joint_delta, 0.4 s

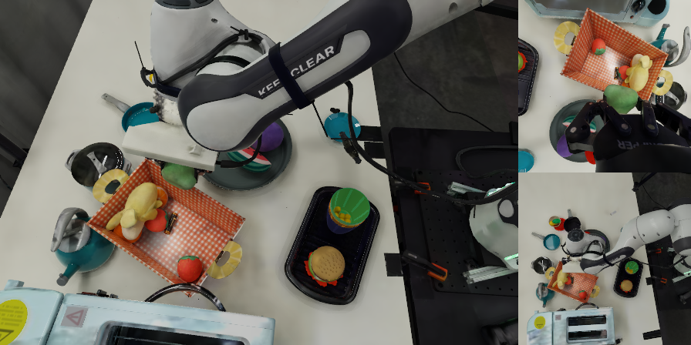R joints -16 28 12 -102 11 139 82, 700 -19 149, 18 21 -96, 98 -10 16, 61. Camera 527 268 731, 3 -46 -89, -100 -6 0

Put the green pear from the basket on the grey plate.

R491474466440530573583460
